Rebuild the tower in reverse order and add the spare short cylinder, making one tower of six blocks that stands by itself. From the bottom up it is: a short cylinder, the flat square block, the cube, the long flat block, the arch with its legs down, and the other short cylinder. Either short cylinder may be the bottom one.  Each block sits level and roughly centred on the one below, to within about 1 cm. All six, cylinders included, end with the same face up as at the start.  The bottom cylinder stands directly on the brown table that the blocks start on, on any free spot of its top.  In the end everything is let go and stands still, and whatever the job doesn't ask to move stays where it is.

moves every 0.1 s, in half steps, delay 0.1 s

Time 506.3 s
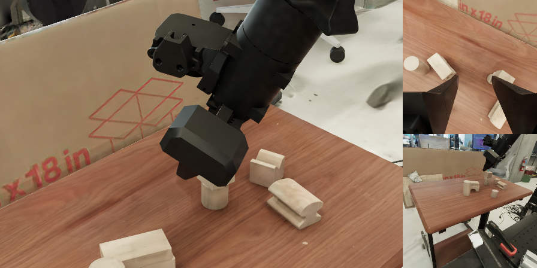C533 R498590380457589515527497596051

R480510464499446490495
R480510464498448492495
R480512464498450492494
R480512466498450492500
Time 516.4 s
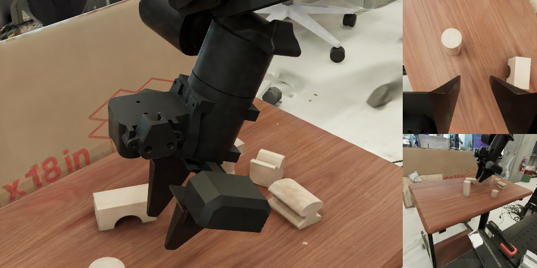C533 R492600368464592487464500593045

R496498507499506502500
R489498522499514504500
R484496531498520507500
R475494544499528511505
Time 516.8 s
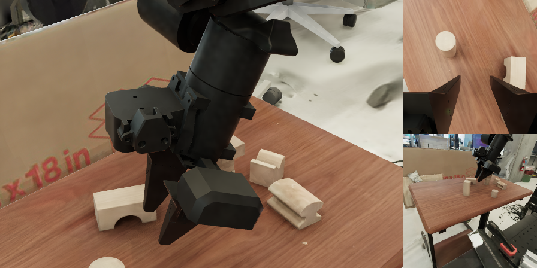C533 R489600372461591489472499596045

R468494552497532513505
R467496554497536513507
R467496553497534513500
R471500545499530511500
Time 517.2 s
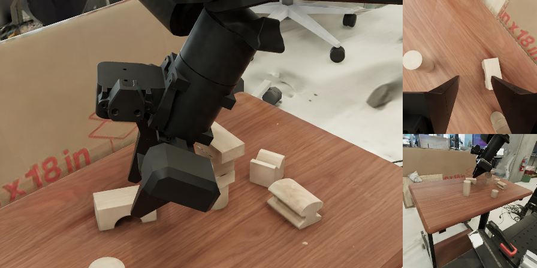C533 R483599382452588499495499600051

R475502538498524509500
R483506523499514504500
R491506511499506502500
R497504503
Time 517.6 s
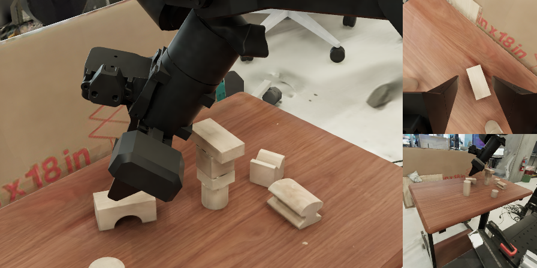C533 R480600387449586504506500600051

hold
hold
hold
R498506501
R496514501
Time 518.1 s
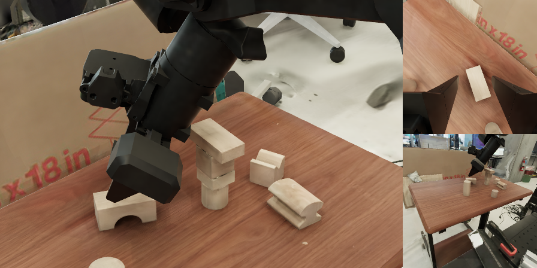C533 R479601387449586504507500600051

R492524502
R488528503
R488526501
R490522501
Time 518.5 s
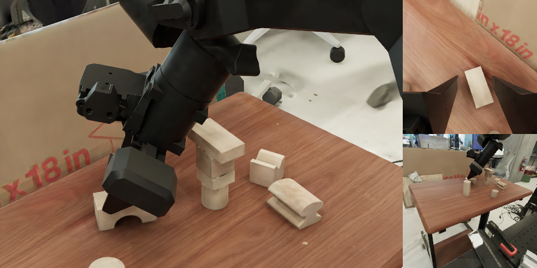C533 R478606388449586503506500600051

R492516502
R496512501
R499504502500500500471
R498502501500500500471
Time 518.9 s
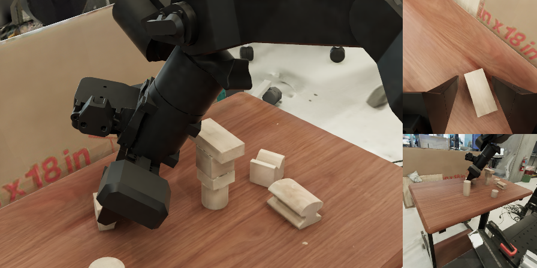C533 R477608388449586503506500600039

R500500500500500500483
R500502500500500500495
R500502500500500500495
R500504500499500498495
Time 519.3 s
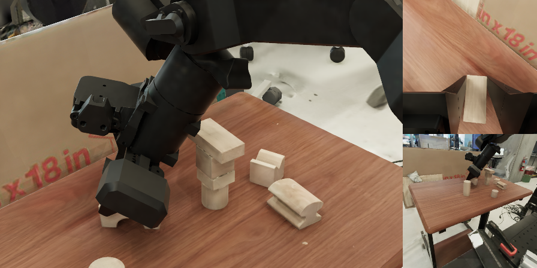C533 R476608388448586504506500600027

R499502498499500498505
hold
hold
hold
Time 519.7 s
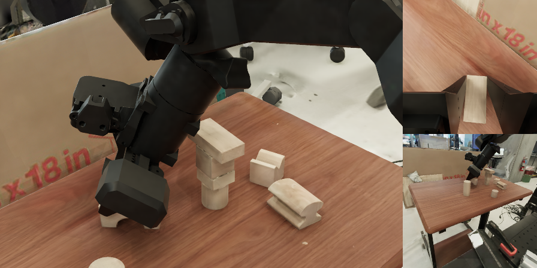C533 R476608388449586504506500600027

R500492500500500500490
R502484499
R508460500499506502490
R510436499499512504504
R519414501498522507500
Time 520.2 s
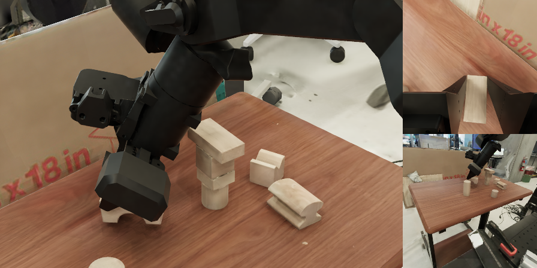C533 R477602387448586505510501599027

R523406500496528507500
R523414500496528507500
R521422501495524505500
R515448500497514503500
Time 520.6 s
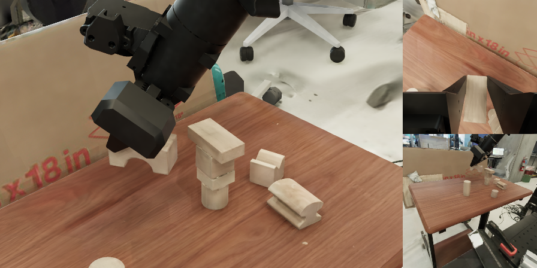C533 R481585388447584512528504596027

R506468500
R502484499
R500494500
hold
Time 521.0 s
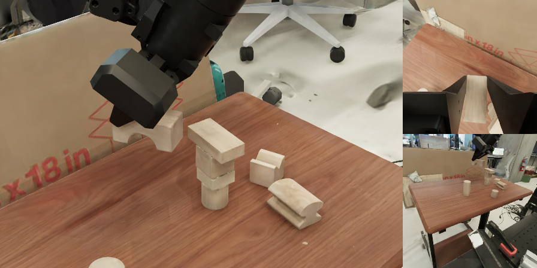C533 R482581388447584512531506595027

hold
R502496501
R502496501
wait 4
R502498501500502500500
R507500504500506500500
R517500510500516500500
R525500516500524500500
R535498522499532502500
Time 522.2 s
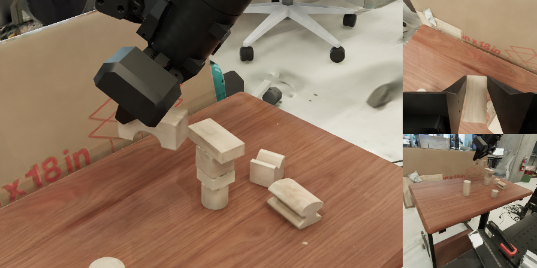C533 R485581390448584518539504592027

R540496526499536502500
R545496527501540502500
R545498527500542500500
R545502527499542502500
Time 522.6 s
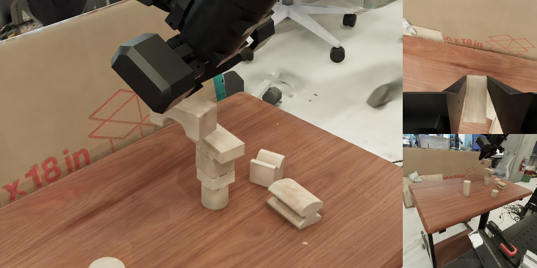C533 R493580395455583532562504578027

R545504527499540502500
R537510523501532502500
R526516518500524500500
R513514509500512500500
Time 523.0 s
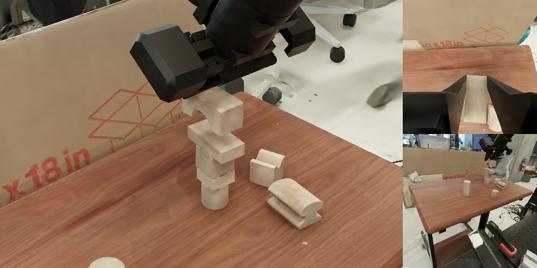C533 R501581400462583541578504562027

R505510503
R502508499
hold
hold
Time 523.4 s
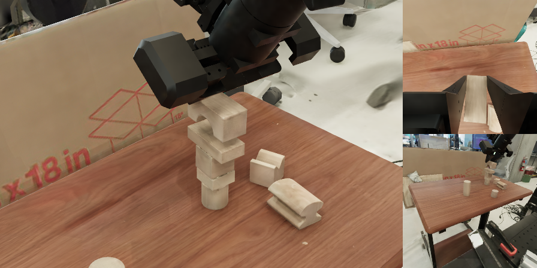C533 R501583400463583542579505561027

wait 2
R500508500499502498500
R500514500
R498516501
R500514500
R500510500
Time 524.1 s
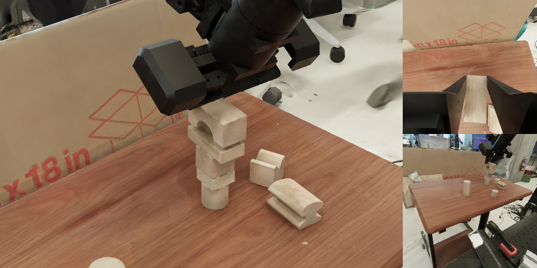C533 R501585400464583542580504560027

R500508500
hold
hold
hold
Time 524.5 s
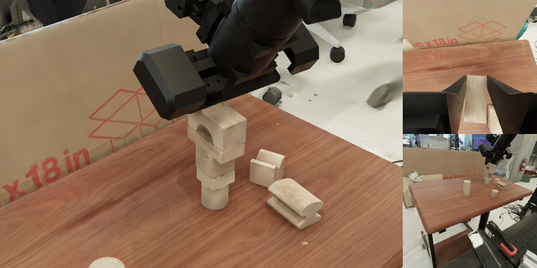C533 R501586400464583543580504560027

hold
R500502500498500499528
R500500500498500499528
R500500500500500500518
hold
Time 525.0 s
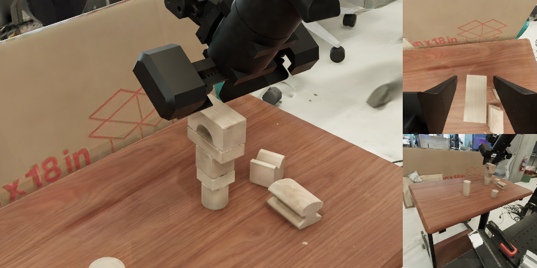C533 R501586400465584542580504560056

hold
hold
hold
hold
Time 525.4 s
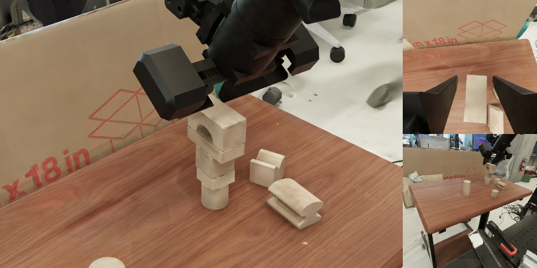C533 R501586400464584542580504560054

hold
R501492498
R505482495
R516462473
R523448454
R534474418502498499500
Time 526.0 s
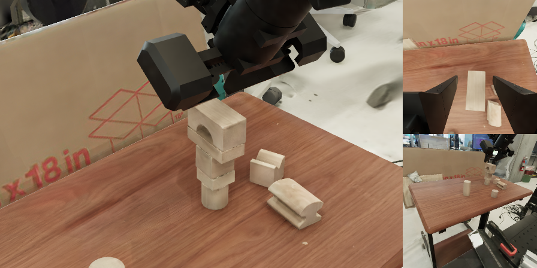C533 R504579396464583542580504560054

R541504390504496499500
R542540379
R539552382502496499500
R535566385501496498500
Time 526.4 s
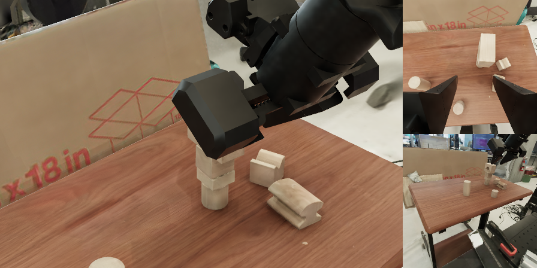C533 R512583373463583543578502562054

R532570390504496499500
R526566412
R520564428502496499500
R509544462
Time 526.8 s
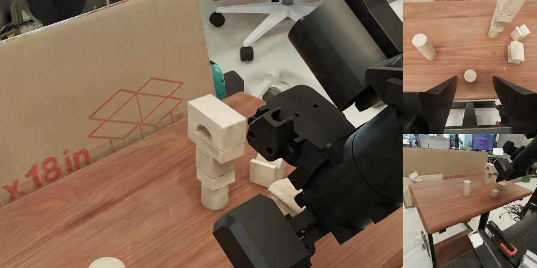C533 R517596354463582543577501564054

R501530487
R498510501
R500506500
hold
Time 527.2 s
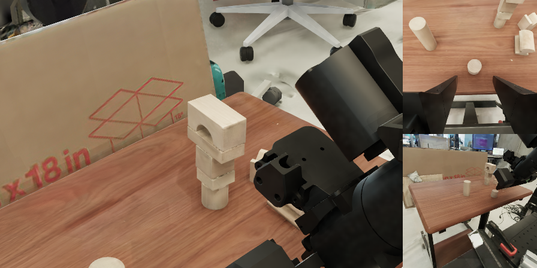C533 R517600352463582543576500565054

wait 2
R497510505
R491518511
R484530519
R482538524
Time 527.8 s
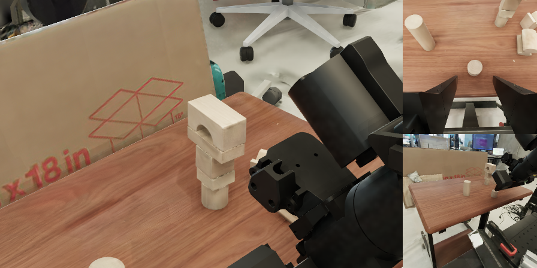C533 R516603354463582543576500565054

R482534524
R484530519
R489520513500502500488
R492512510500502500488
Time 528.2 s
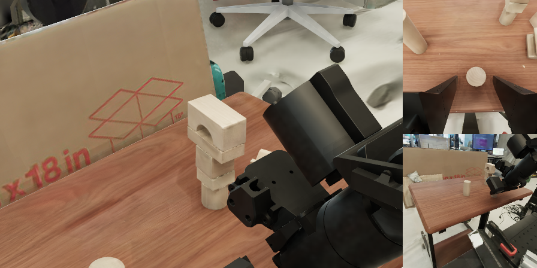C533 R513609358463582543576500565044

R495504505502500499477
R499502502500500500483
R499502498500500500489
hold
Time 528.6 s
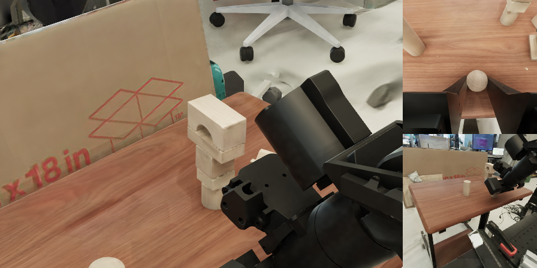C533 R512610359463582544577500564026

hold
hold
R502500499500500500506
R500494500
R500486500
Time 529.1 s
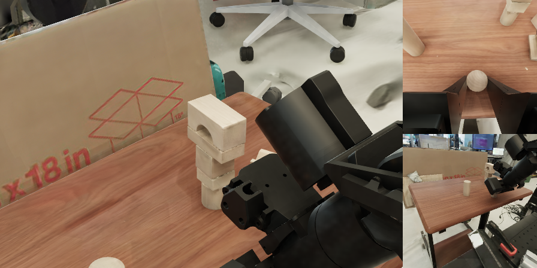C533 R512610358463582544577500564026

R498460509
R496436518502502501500
R493418537502504501500
R491412552500506500500
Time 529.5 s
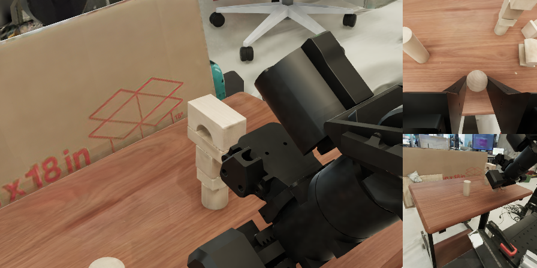C533 R512600362464582545578500563026

R486410564500506500500
R485416568500506500500
R485420575501508502500
R484422579501508502500
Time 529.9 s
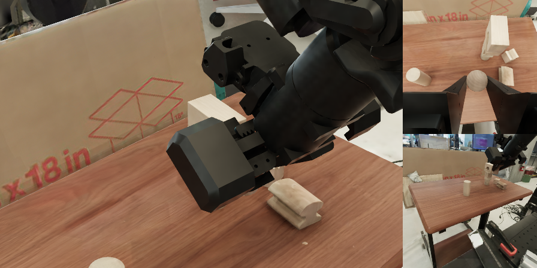C533 R509583376466582546581500559026

R483432583500508500500
R482438588502508499500
R486480572502508499500
R489518553
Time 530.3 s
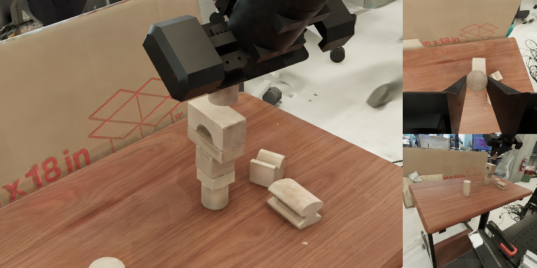C533 R505572392468582549584500555026

R495530528
R497520511
R499506502
hold
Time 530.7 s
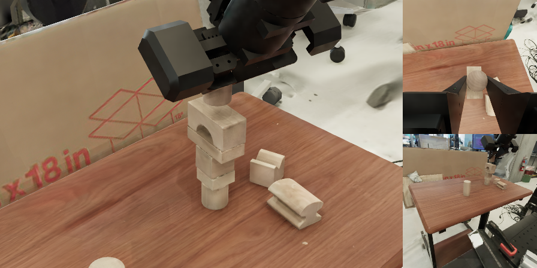C533 R504578396470582548584500554026

hold
hold
R498504501
R498510501
R500512500
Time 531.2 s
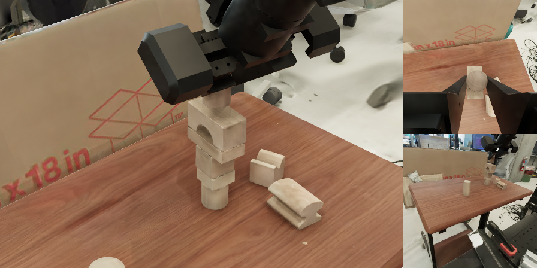C533 R504579396469582549584500554026

R500510500
R500506500
R500506500
hold
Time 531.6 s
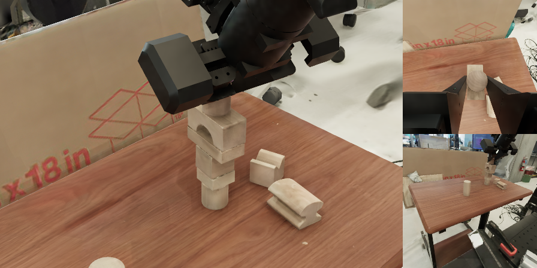C533 R504580396469582549584500554026

hold
hold
hold
R500500500500502500531
R500500500500500500531
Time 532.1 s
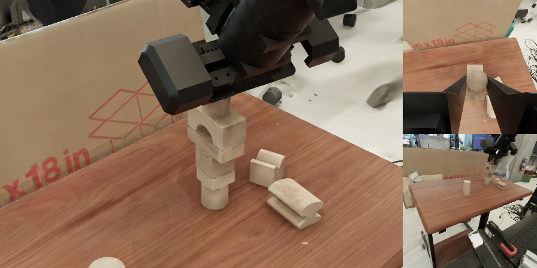C533 R504580396469582549584500554036

R501500502500500500520
hold
hold
hold
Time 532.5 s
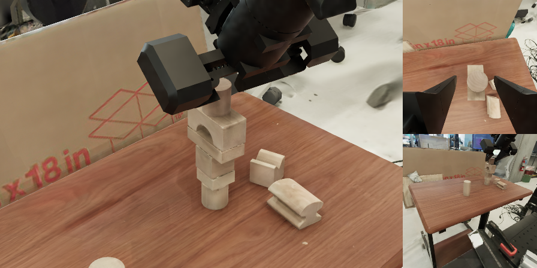C533 R504580396469582549584500554057

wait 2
R503494495
R504488491
R515478477
R524470465
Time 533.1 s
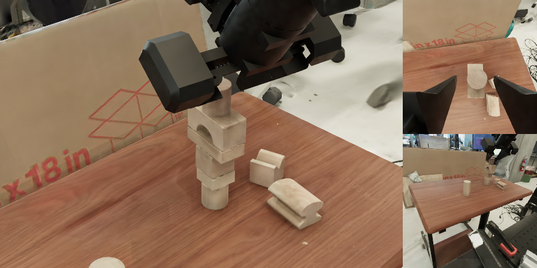C533 R505578394469582549584500554057

R533466447
R539466438
R540474440
R535478445
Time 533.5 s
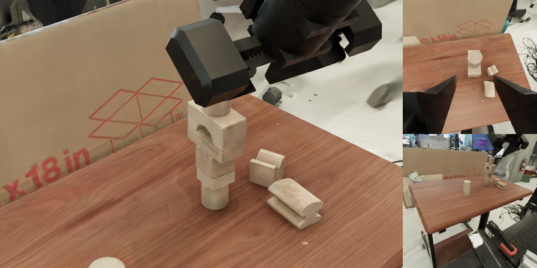C533 R512571383469582549584500554057

R524488465
R513492480
R506498492
hold
